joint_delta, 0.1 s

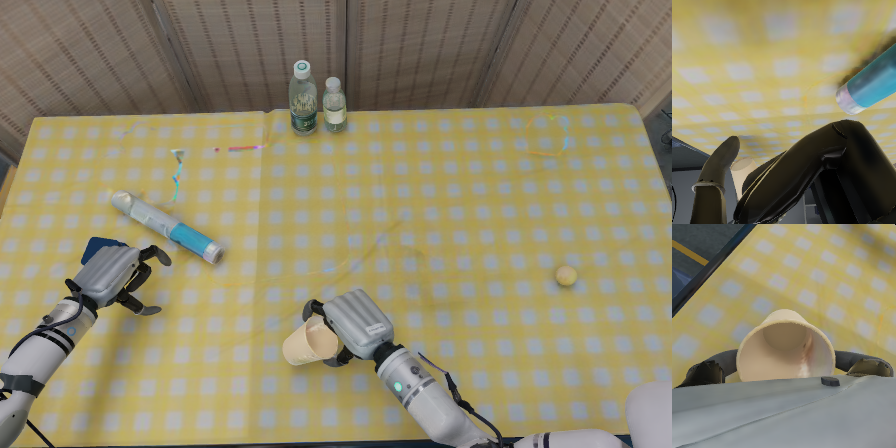R joints 44 -99 12 -101 -56 56 -31, 330 23 107, -22 71 -67, 88 45 18, 67, tips -17 87 131, -25 143 137, -30 87 92, -42 91 72, -59 88 68. L joints -24 -76 -22 -74 94 33 -20, 426 307 102, -2 -66 -75, 100 -8 4, 74, tips 9 79 133, 24 141 140, 32 81 94, 39 80 74, 53 87 60. Camera 204 -10 872, 40 1 -92, -1 -100 -1

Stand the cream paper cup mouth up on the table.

R535516494473549511415497t500500500 L484512488517474464573506t500500500i500500500
